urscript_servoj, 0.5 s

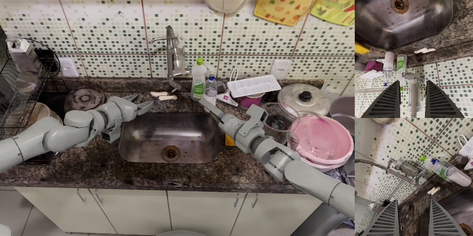R joints -42 -62 -64 -104 118 10 5, 643 -97 261, 79 56 -24, 12 -53 -84, 68. L joints 20 67 75 -108 104 -14 -17, 677 143 251, 77 -38 -52, 45 89 1, 58. Camera -15 -29 1030, 62 4 -79, 3 -100 -3
servoj([-0.7307, -1.0859, -1.1248, -1.8108, 2.0617, 0.1677, 0.0898]) # right
rq_move(110) # right
servoj([0.3572, 1.1622, 1.3075, -1.8917, 1.8073, -0.2408, -0.2963]) # left
rq_move(132) # left

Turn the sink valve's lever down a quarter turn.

rq_move(107) # right
servoj([0.3785, 1.2116, 1.3031, -1.9397, 1.8018, -0.2060, -0.3046]) # left
rq_move(127) # left
